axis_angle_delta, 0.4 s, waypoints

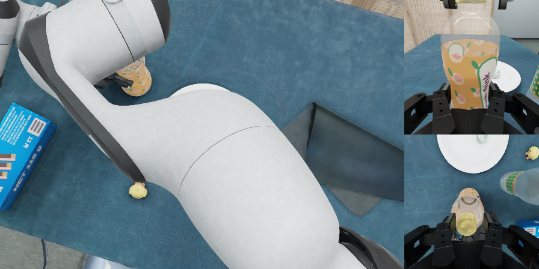R 538 236 203, -1 1 -100, -97 24 1, 42. L 542 242 87, 0 -97 -25, -100 -1 2, 48. Camera 262 -6 992, 21 7 -97, 32 -95 0

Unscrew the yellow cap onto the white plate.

right position: 0.2 0.2 0.1; rotation: -0.55 -0.67 -0.50 0.4; gripper: 0.2
left position: -0.4 0.0 0.1; rotation: 0.01 0.34 -0.94 0.6; gripper: 0.8
